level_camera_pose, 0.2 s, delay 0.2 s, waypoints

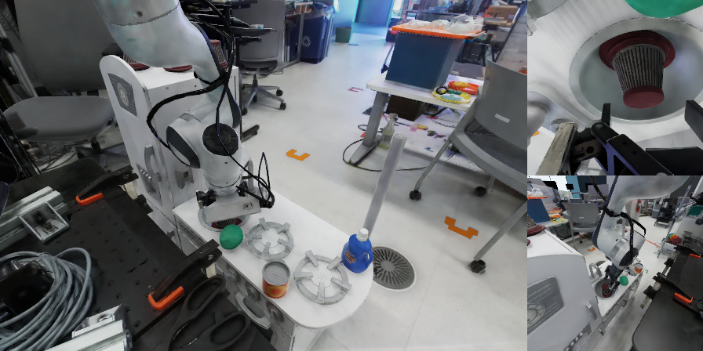R -107 551 601, -10 89 44, -95 4 -30, 74. Camera 595, 2 59 81, 100 -3 0
R473638400490589544405504470074

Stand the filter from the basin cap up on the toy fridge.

R473638399491590543405504471073
